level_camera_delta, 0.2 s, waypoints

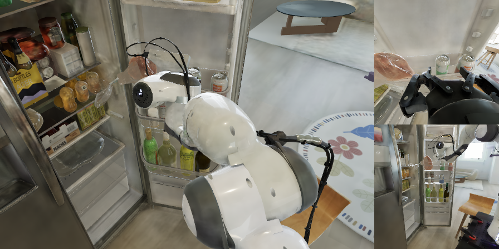R -5 568 896, 32 38 87, 94 0 -35, 88. Camera 1781, 0 67 74, 100 0 0

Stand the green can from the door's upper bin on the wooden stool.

R504504508500500500500
